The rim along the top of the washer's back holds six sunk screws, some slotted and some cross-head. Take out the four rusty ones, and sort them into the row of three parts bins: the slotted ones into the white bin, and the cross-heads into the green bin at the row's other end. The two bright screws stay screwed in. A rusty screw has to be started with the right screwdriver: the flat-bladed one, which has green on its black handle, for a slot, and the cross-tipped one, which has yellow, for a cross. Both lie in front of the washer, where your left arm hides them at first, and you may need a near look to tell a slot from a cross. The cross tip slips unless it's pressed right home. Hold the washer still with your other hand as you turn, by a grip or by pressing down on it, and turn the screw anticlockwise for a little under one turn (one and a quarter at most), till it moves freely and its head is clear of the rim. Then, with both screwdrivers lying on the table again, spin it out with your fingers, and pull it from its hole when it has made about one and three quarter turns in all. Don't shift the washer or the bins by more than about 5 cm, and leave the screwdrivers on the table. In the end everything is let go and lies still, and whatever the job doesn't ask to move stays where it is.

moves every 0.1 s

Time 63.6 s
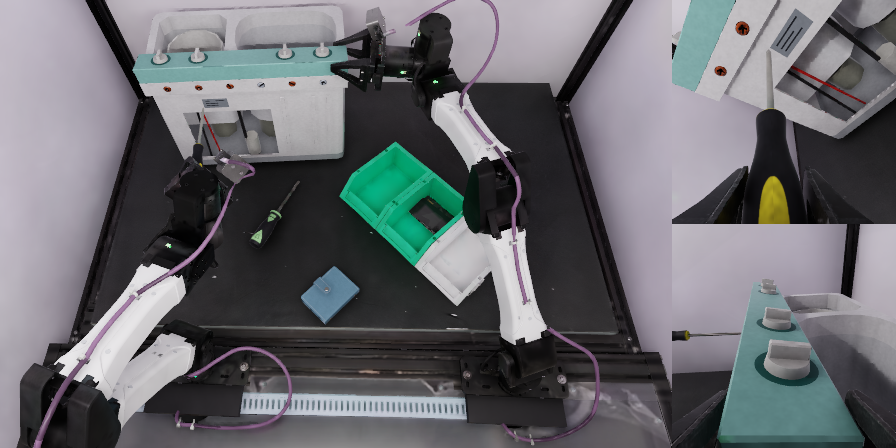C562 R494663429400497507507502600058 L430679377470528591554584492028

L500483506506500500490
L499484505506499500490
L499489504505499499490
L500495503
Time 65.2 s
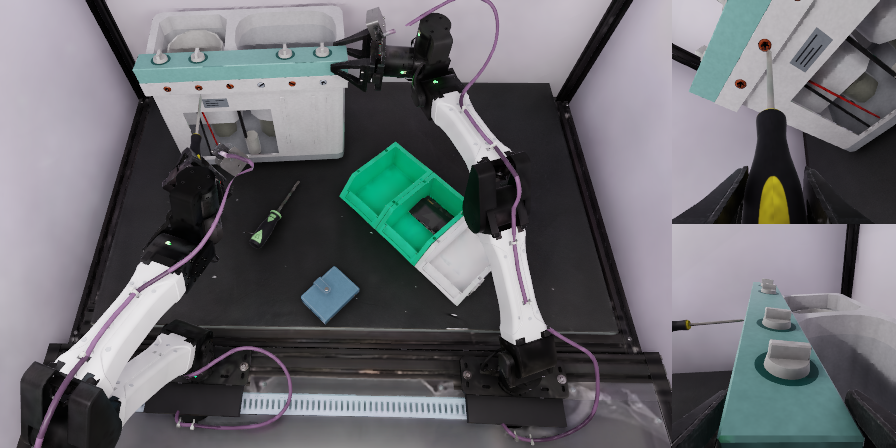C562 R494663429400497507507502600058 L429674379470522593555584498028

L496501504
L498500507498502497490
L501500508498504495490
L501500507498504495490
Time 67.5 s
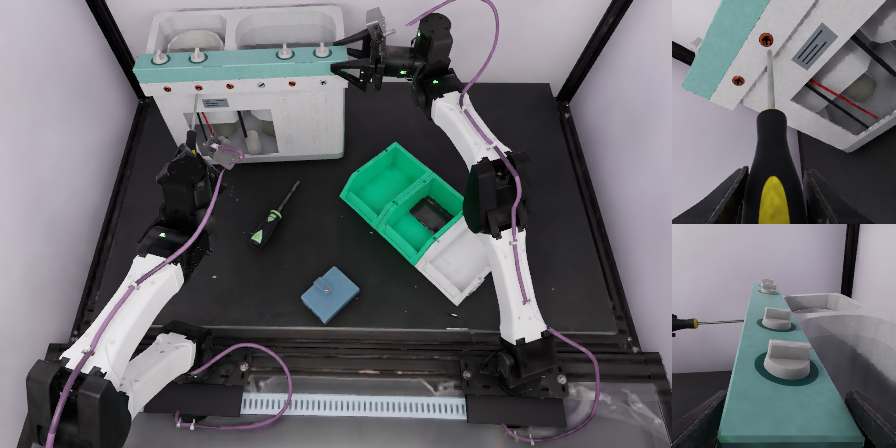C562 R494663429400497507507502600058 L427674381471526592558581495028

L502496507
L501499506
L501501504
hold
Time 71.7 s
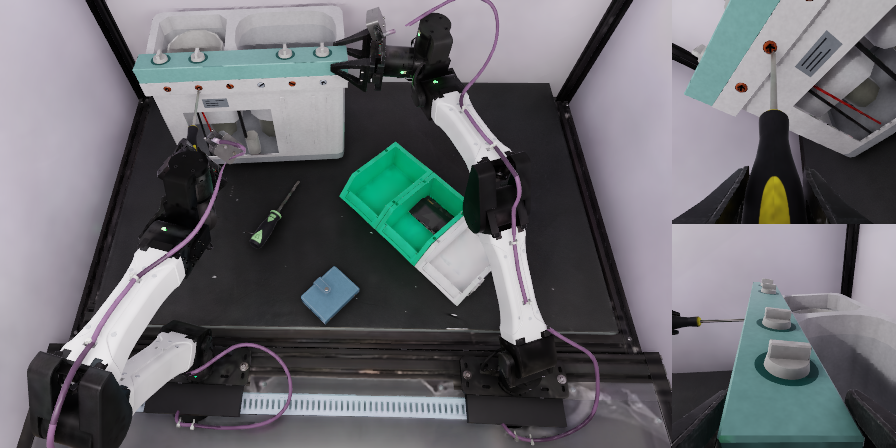C562 R494663429400497507507502600058 L428673383471525592558581496027

L501499507498500501490
L501500507
L502500506
L501499505
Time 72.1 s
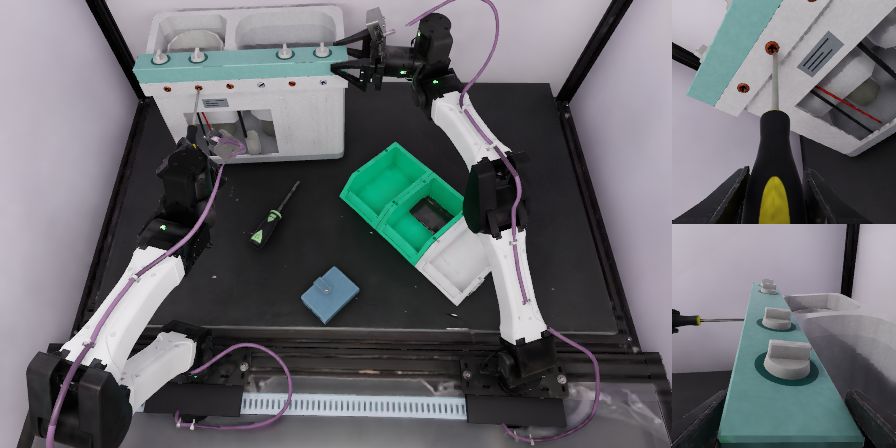C562 R494663429400497507507502600058 L428672383471526592558581495027

L502499505
L502499505
L502499505
L501499505
L501499505
L502499505
L502499505
L502499505
L501499506
L501499506
L502501502
L502503498
L502505496
L501508495500500500490
L502510492
L501513492
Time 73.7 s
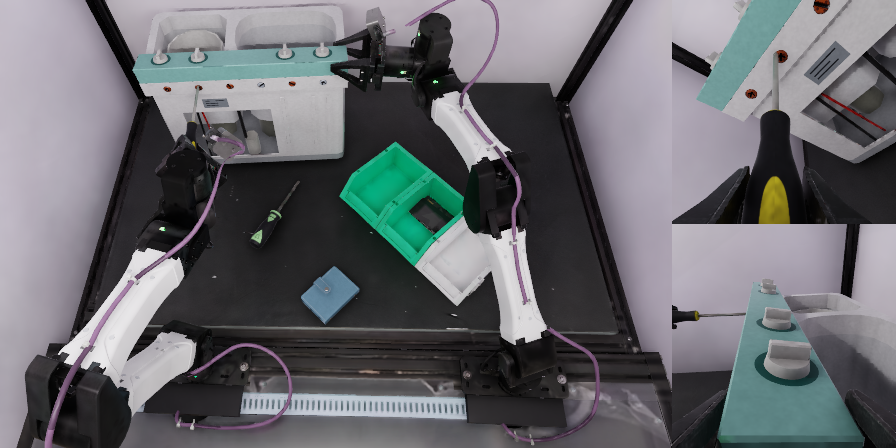C562 R494663429400497507507502600058 L428669383472522594559581499027

L500517493496499501490
L497525497493498502490
L497530500491498502490
L497530500490499502490
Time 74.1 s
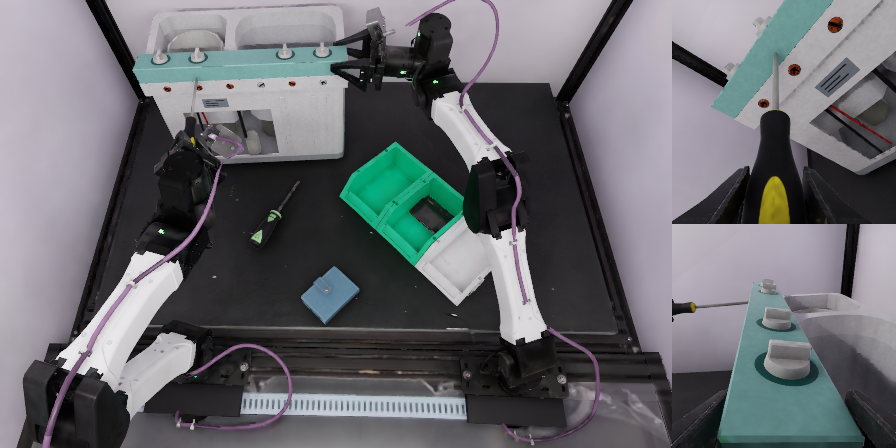C562 R494663429400497507507502600058 L429667383473518594560580502027

L497532500490499503490
L498530499490499503490
L499529498490499503490
L498531498490499503490
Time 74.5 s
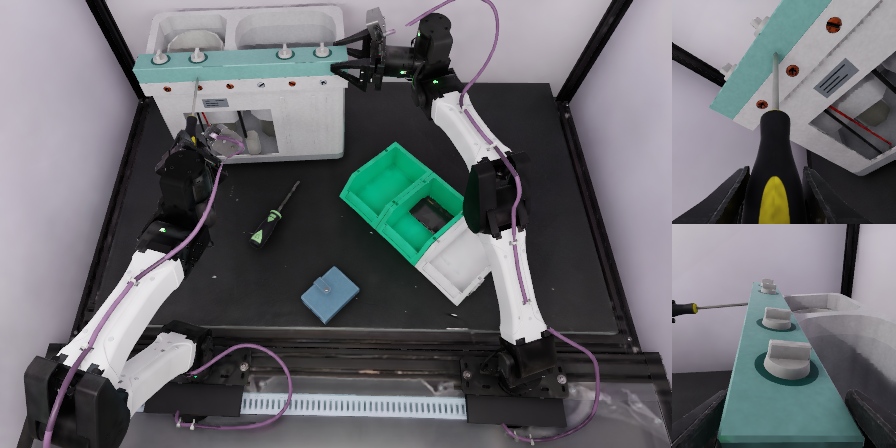C562 R494663429400497507507502600058 L429667383473518594560580502027

L498530497490499503490
L497529497490499503490
L498528497490499503490
L498525497491499502490
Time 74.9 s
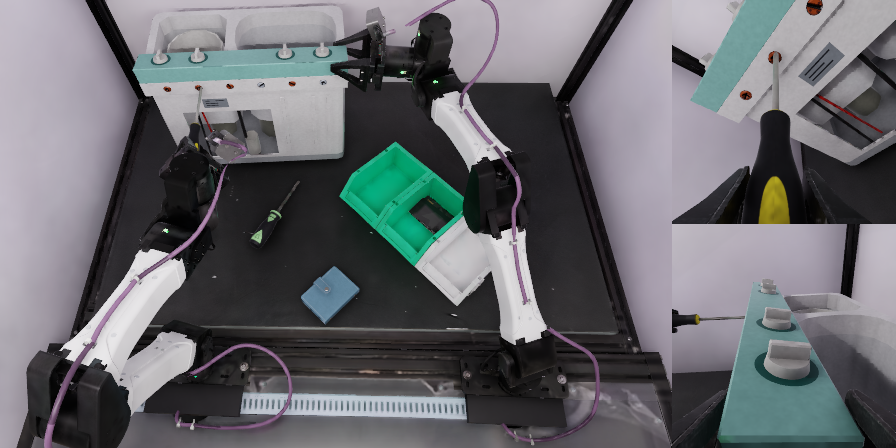C562 R494663429400497507507502600058 L429673383472524593559581497027

L498511497495499501490
L498500498
L499495500
L500492501503500499490
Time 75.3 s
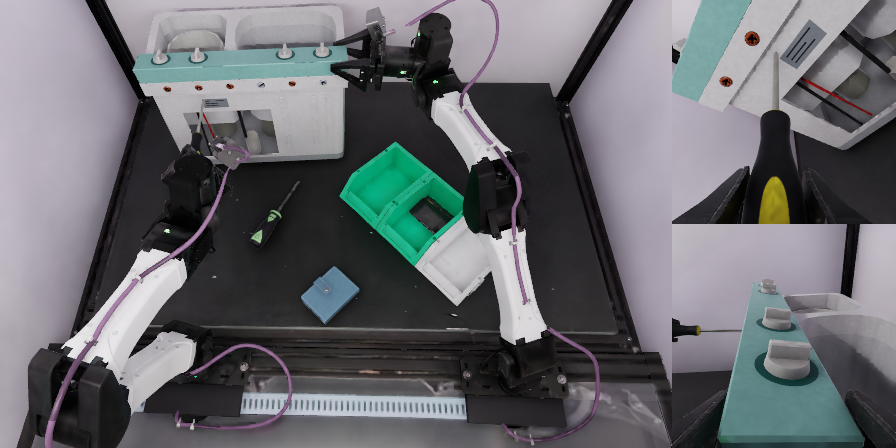C562 R494663429400497507507502600058 L428677382471528592557582493027

L500491501503500499490
L500491501503500498490
L500491501503500498490
L500491501503500499490
L500491501503500499490
L500492501503500499490
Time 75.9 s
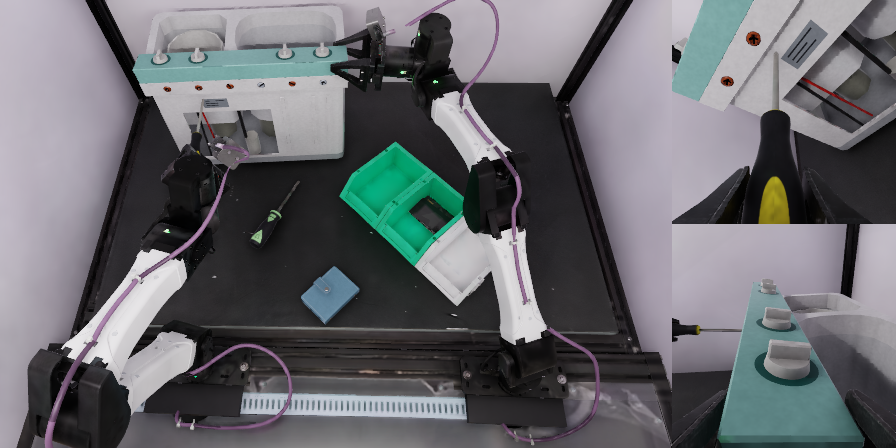C562 R494663429400497507507502600058 L428677382471528592557582493027

L501492501
L501493501
L500494502
L500496501
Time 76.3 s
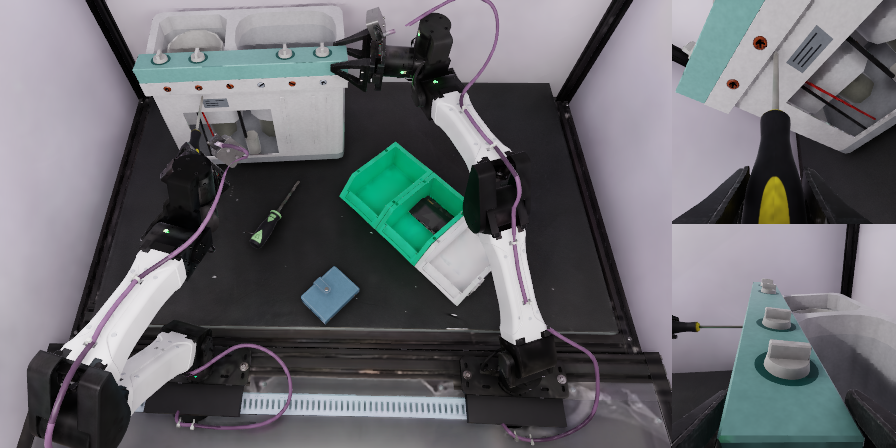C562 R494663429400497507507502600058 L428675382471526592558581495027

L500498501
hold
L500496502
L499493503501499500490
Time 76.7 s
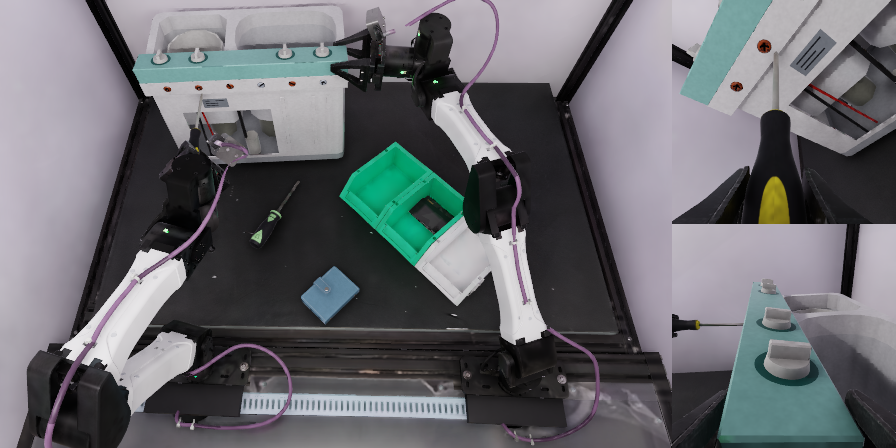C562 R494663429400497507507502600058 L429674383472525593558581496027

L499494503
L499499502
L499505501
L499506501
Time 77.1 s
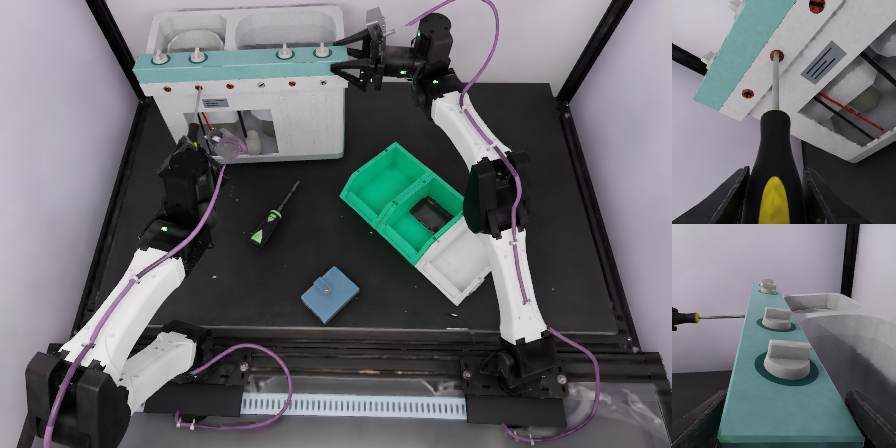C562 R494663429400497507507502600058 L429671383472523593559581498027

L499506501
L499506501
L499506501
L499506501
L499505501
L498504500
L499503500
L499503500
L499503500
L499503500
L499503500
L499503500
L499503500
L499503500
L499503500
L498506499
L498509498498500500490
L497512498
L497512497
L497512498
L497512498
L498513498
L498513498
L498513498
L498513498497501501490
L498512498497501501490
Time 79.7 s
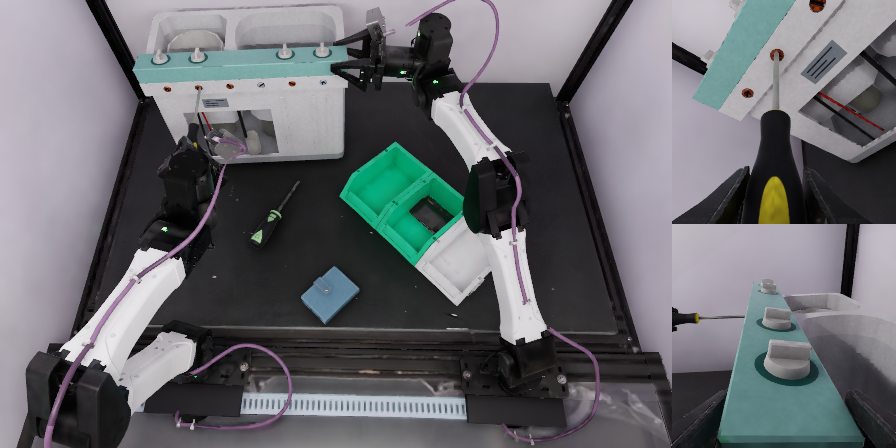C562 R494663429400497507507502600058 L428671383472523593559581498027

L498513498497501501490
L498513498497500501490
L498513498497500501490
L499512498497501501490
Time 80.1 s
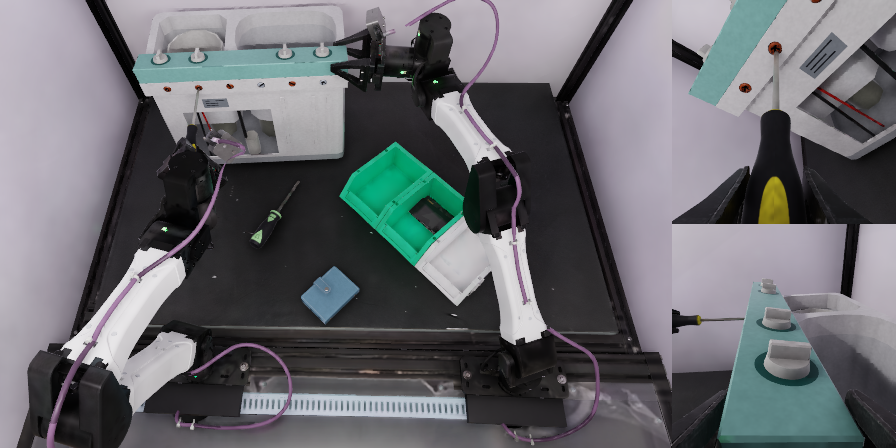C562 R494663429400497507507502600058 L427673383471524593559581498027

L502508498
L502508498497502501490
L502508498497502501490
L502507498497501501490
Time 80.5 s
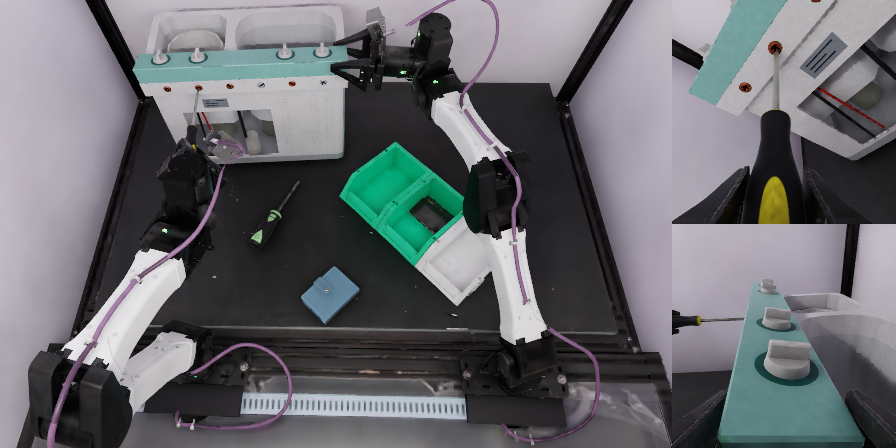C562 R494663429400497507507502600058 L427673383471523593559581498027

L502507498497501501490
L502504499
L503495501
L503491502
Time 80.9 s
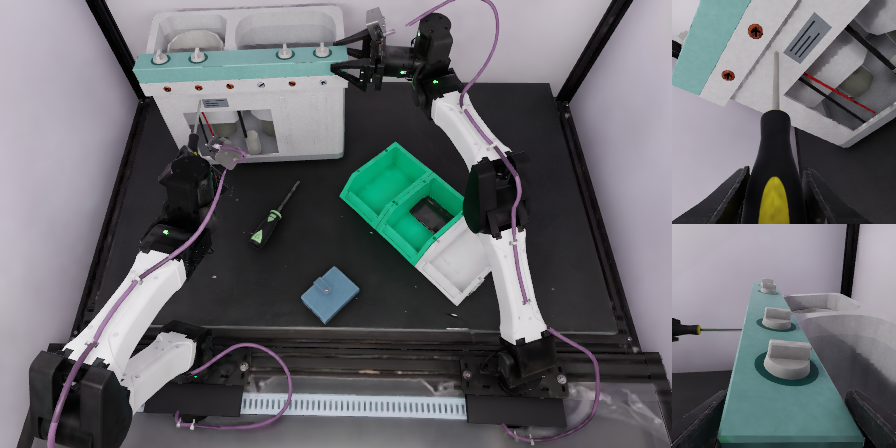C562 R494663429400497507507502600058 L427677382470528591558581494027

L502491502503501499490
L502491502503501499490
L502486504504501499490
L504481505505501499490
L503482505505501499490
L502482504505501499490
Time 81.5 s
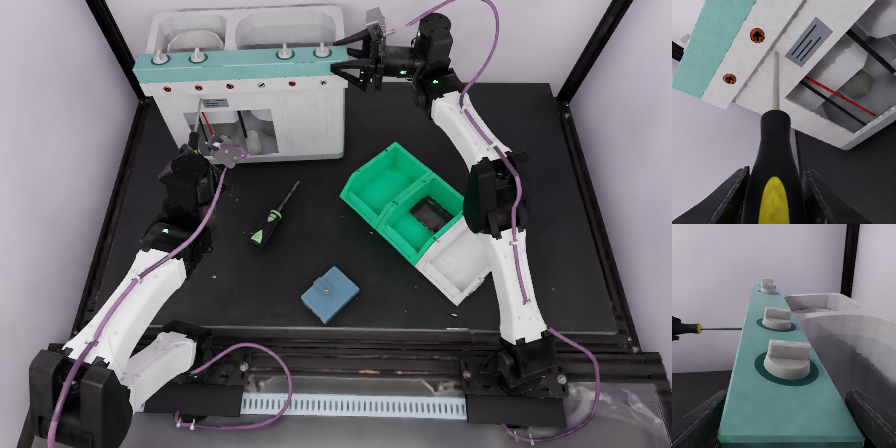C562 R494663429400497507507502600058 L427676382471528592558581494027

L501485503504500499490
L501485503504500499490
L502485503504500499490
L501486503504500499490
L501489502504500499490
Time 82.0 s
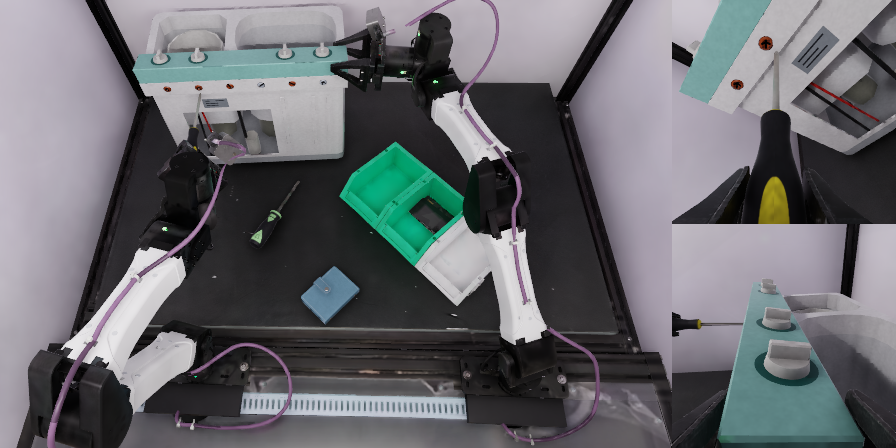C562 R494663429400497507507502600058 L428674383471526592559581495027

L500493501
L500496501
L500497500
L500497500
L500497500
L500497500
L500497500
L500497500
L500498500
L500498500
L500498500
L500498500
L500498501
L501498502
L501498504500500500490
L501497506
L501497506
L501497506
L501497506
L502497506
L502496505
L502496505
L501496505
L501497506
L502497506
L502497506
L502496505
L501496505
L502496505
L501497506
L502498502
L501499498
L502500496499500500490
L501501493
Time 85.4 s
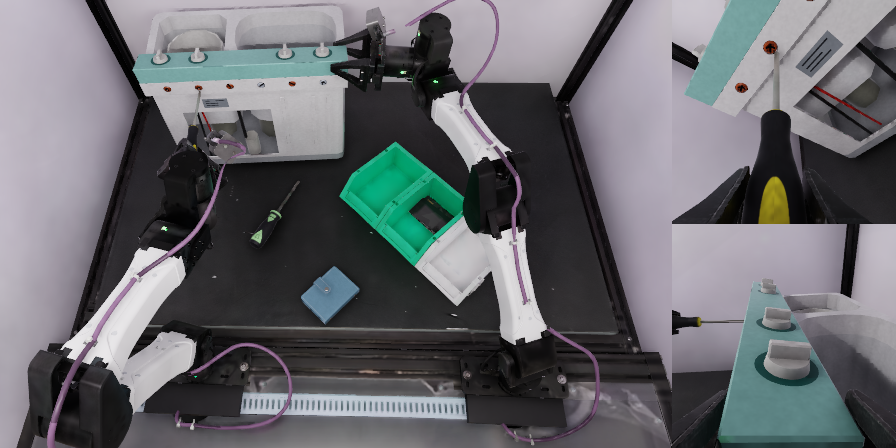C562 R494663429400497507507502600058 L428673383471525592559581496027

L502502491
L501503492
L499508494497499501490
L498515499494498502490
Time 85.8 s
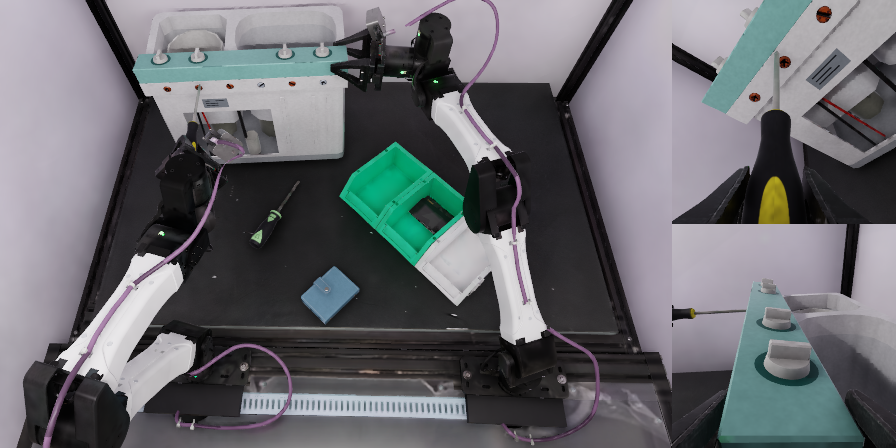C562 R494663429400497507507502600058 L429669382473521594560580500027

L497518501493498502490
L497518502493498502490
L497518502493498502490
L497517501493498502490
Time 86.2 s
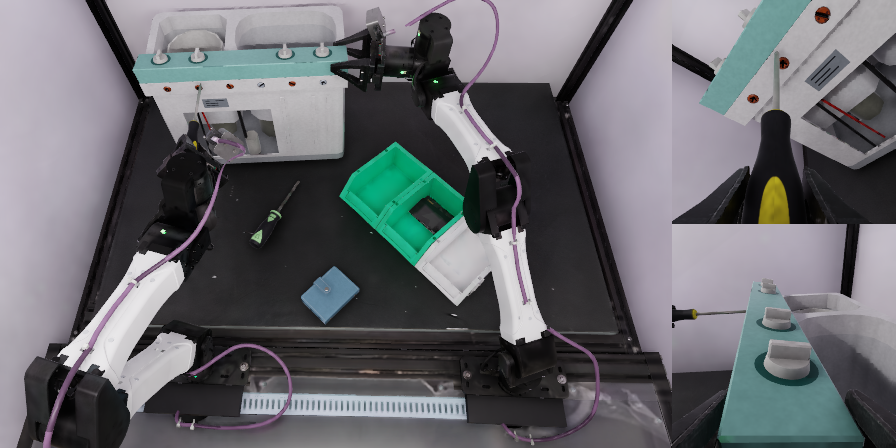C562 R494663429400497507507502600058 L429670383473521594560580499027

L498516500493498502490
L498516499493498502490
L497515499493498502490
L496515498493498502490
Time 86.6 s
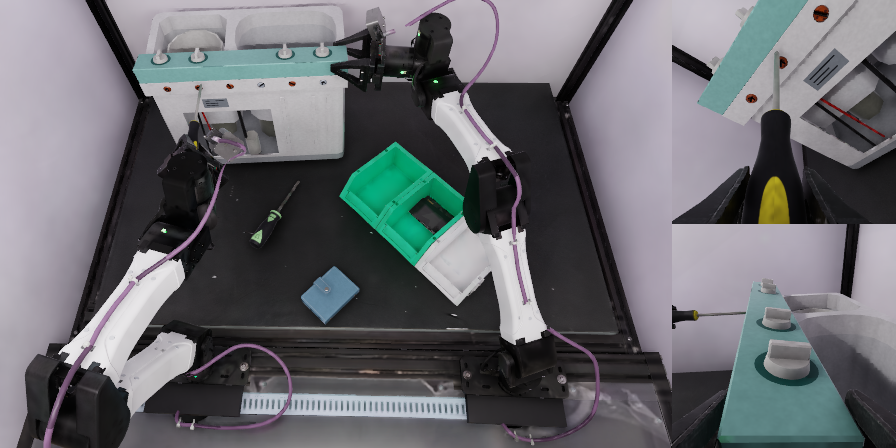C562 R494663429400497507507502600058 L429670383473521594559580499027

L496514498494498502490
L498512498494499502490
L498510498495499501490
L499507498497500501490
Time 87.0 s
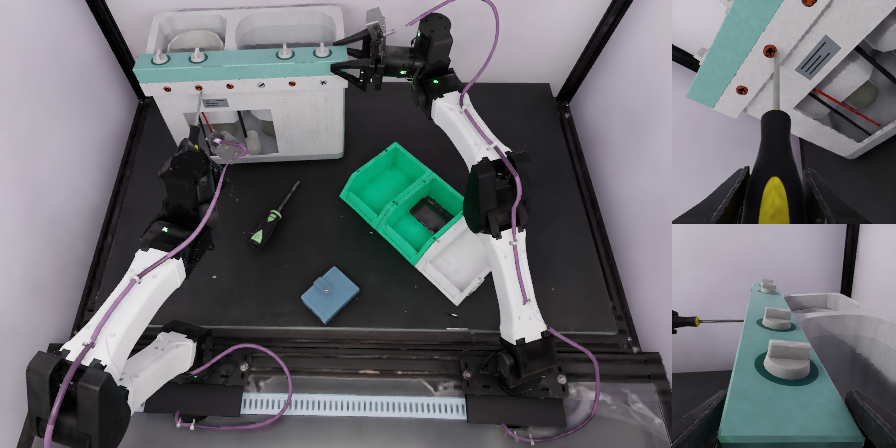C562 R494663429400497507507502600058 L429673383472525592558581496027

L499503499
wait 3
L500498501
L499497502500499500490
L499497502
L499497502
L499497502
L499497502
L499497502
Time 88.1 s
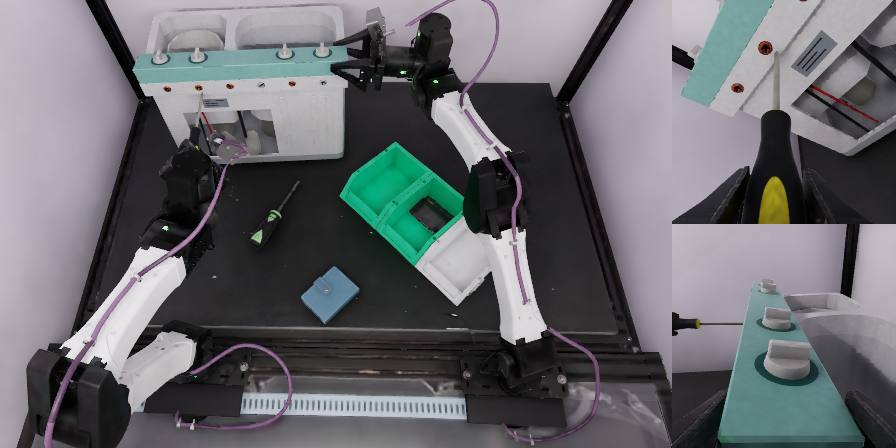C562 R494663429400497507507502600058 L429673383471526592558581495027

L499497501
L499498500
hold
hold
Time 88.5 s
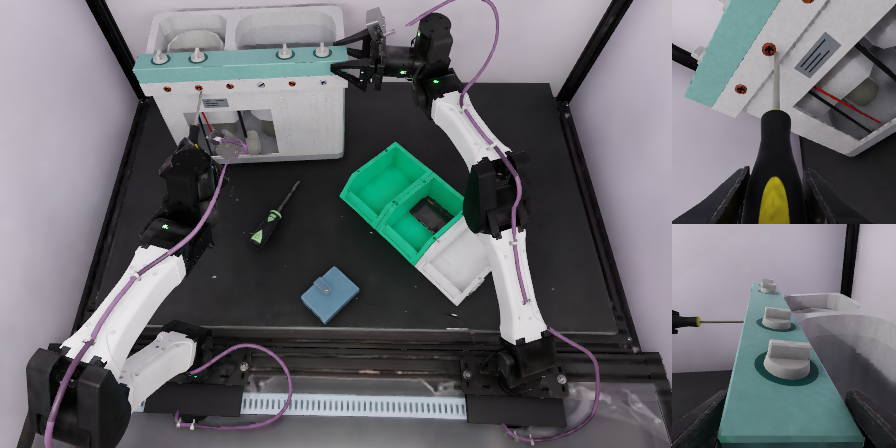C562 R494663429400497507507502600058 L428673383471526592558582495027

hold
L499500501
L499499502
L500499504
L501498506
L502499506
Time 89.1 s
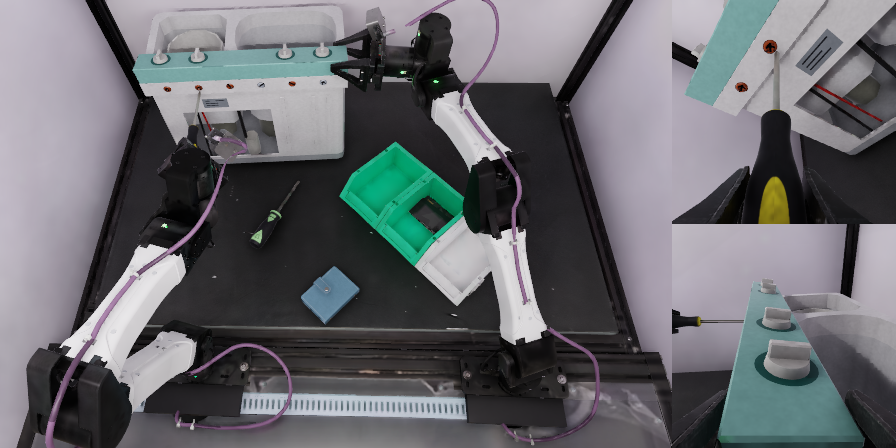C562 R494663429400497507507502600058 L428673383470527592558582495027

L502498506
L501497505
L501497505
L502497505
L502497505
L501497505
L501497505
L502497505
L501497505
L502497505
L501497505
L501497505
L502497502
L502498499
L502498499
L502501499
L502501498502501499490
L502501498
L502501498
L502501498
L502501498
L502502498
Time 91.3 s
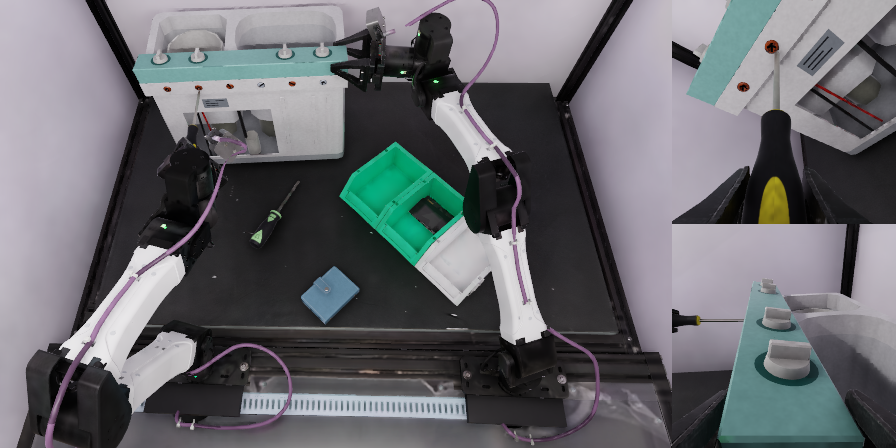C562 R494663429400497507507502600058 L428672383470526592558582496027

L502502499
L501503500
L501503500
L501503500
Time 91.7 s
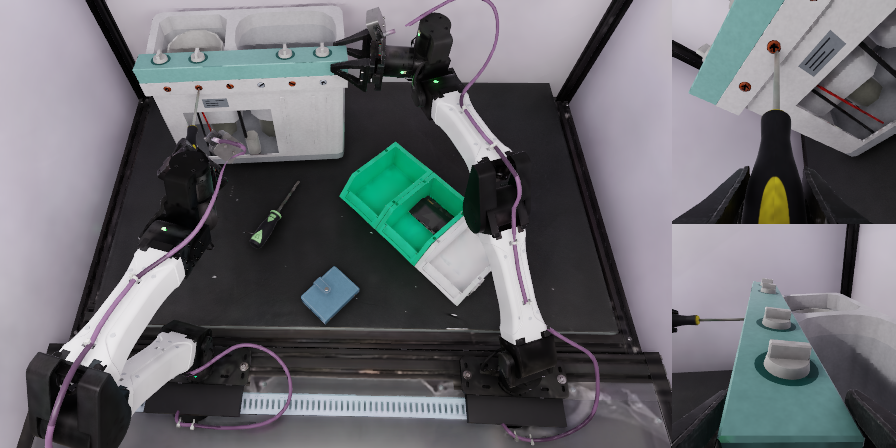C562 R494663429400497507507502600058 L428673383470525592558581497027

L501502500
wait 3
L501499501
L501497501
L501497501
L501497501
L501497501
L501497501
L501497501
L501497501
L501497501
L500497501
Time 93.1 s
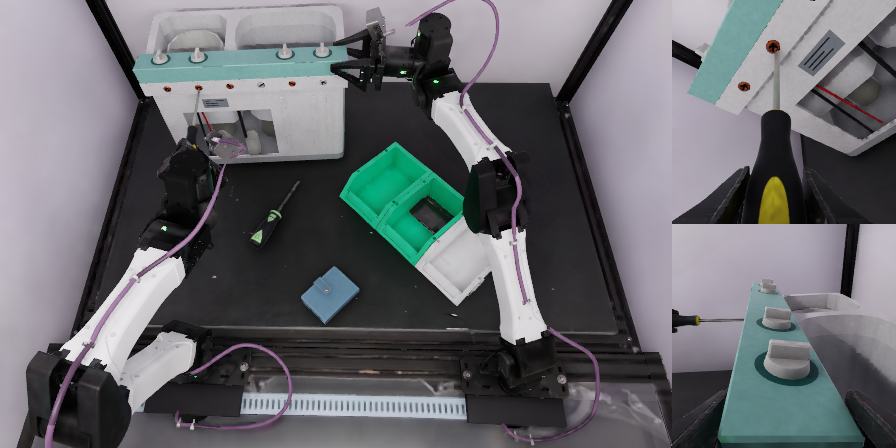C562 R494663429400497507507502600058 L428672383470525592558581497027

L500498500
hold
hold
hold
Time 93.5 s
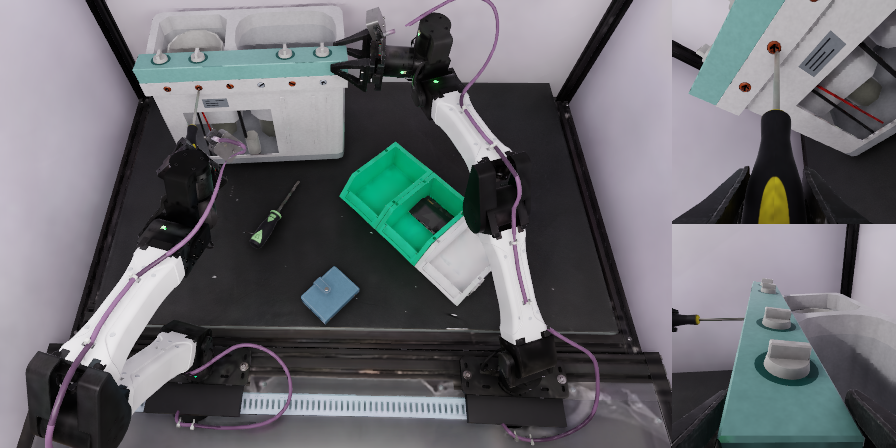C562 R494663429400497507507502600058 L428672383470525592558581496027

hold
hold
L500498500501500500490
L500497500
L500497500
L500497500
L500497500
L500497500
L500497500
L500498500
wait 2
L500497500501500499490
L500497500
L500496501
L500497502
L500498504
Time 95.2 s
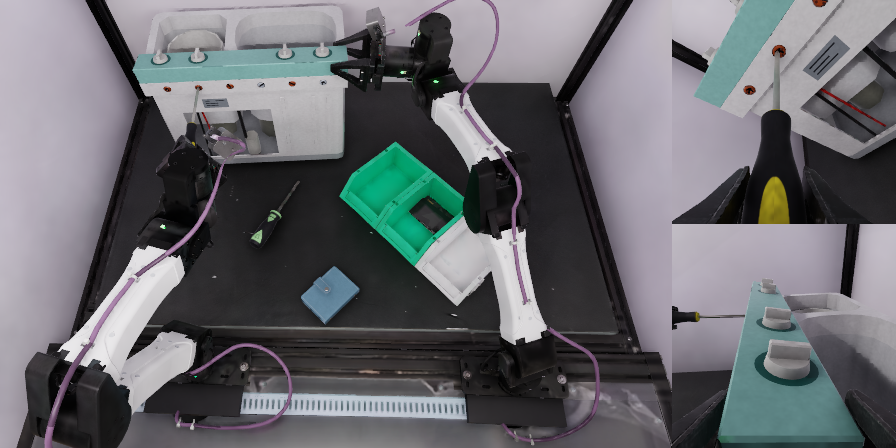C562 R494663429400497507507502600058 L428671383470525592558581497027

L501500506
L501501506
L502501505
L502500505
L502499505
L502500505
